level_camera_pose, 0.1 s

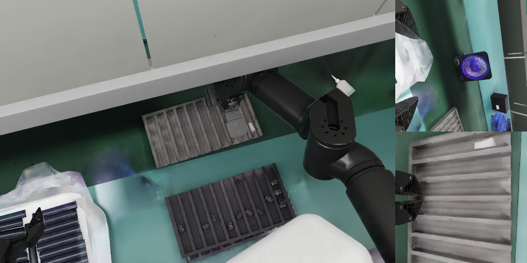R 56 1102 451, -7 97 24, -95 0 -31, 5. L -412 895 107, 7 57 82, 100 0 -9, 92. Camera 1128, 0 95 30, 100 0 0
R514775363493597524405500469005 L397724277507557582600500491092

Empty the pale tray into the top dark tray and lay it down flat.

R514775363492597524405500469018
